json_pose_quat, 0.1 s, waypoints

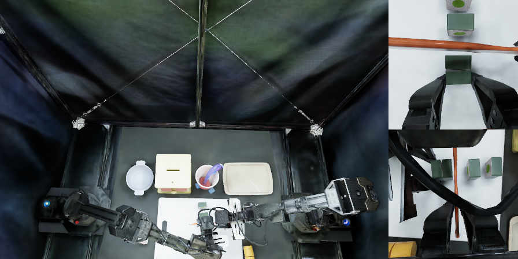R -38 -109 71, -6 53 -85, 99 11 0, 5. L -86 -45 21, 43 8 -90, 19 -98 0, 36. Camera -185 16 1254, 43 0 -90, 3 -100 1
{"right": {"position": [-0.038, -0.109, 0.071], "rotation": [0.208, -0.640, -0.717, -0.183], "gripper": 0.005}, "left": {"position": [-0.086, -0.045, 0.021], "rotation": [0.020, -0.970, -0.093, -0.222], "gripper": 0.036}}

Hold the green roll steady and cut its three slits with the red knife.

{"right": {"position": [-0.029, -0.109, 0.048], "rotation": [0.260, -0.628, -0.692, -0.242], "gripper": 0.000}, "left": {"position": [-0.086, -0.046, 0.021], "rotation": [0.024, -0.970, -0.095, -0.224], "gripper": 0.022}}
